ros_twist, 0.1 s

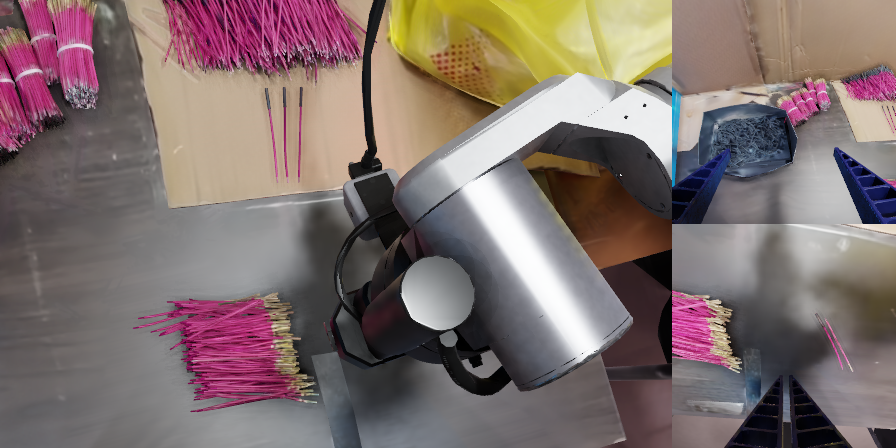R 214 -10 66, -1 3 -100, -4 -100 -3, 8. L 352 328 237, 81 -20 -56, -26 -97 -3, 103. Camera 226 141 715, 13 -21 -97, -37 -92 15

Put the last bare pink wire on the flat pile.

right_twist: {linear: {x: -0.032, y: -0.128, z: -0.006}, angular: {x: -0.04, y: -0.08, z: 1.71}}
right_gripper: {position: 0.008}
left_twist: {linear: {x: 0.000, y: 0.000, z: 0.000}, angular: {x: 0.00, y: 0.00, z: 0.00}}
left_gripper: {position: 0.103}
